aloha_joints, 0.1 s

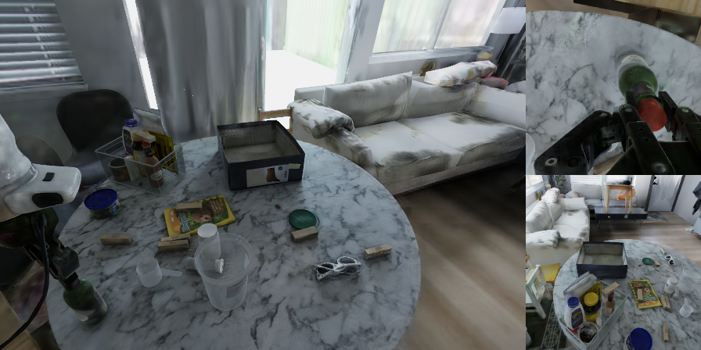R joints 20 -61 -49 -176 -48 118 6, 246 -72 154, 0 0 -100, -18 98 0, 27. Camera 225 -511 567, 67 46 -58, 57 -82 2
[0.358, -1.073, -0.857, -3.065, -0.836, 2.051, 0.107, 0.31]

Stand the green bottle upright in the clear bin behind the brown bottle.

[0.357, -1.131, -0.779, -3.029, -0.754, 1.961, 0.085, 0.00]
